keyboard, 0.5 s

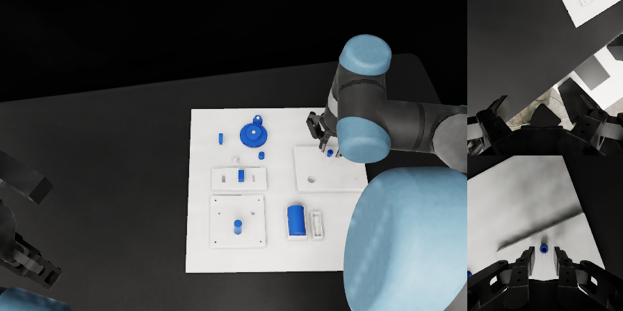R 209 841 478, 0 100 -1, 91 -1 -41, 26. L -270 584 164, 2 100 1, 86 -1 -50, 85. Camera 900, 0 88 48, 100 0 0

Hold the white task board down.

R> r9 w5 z39
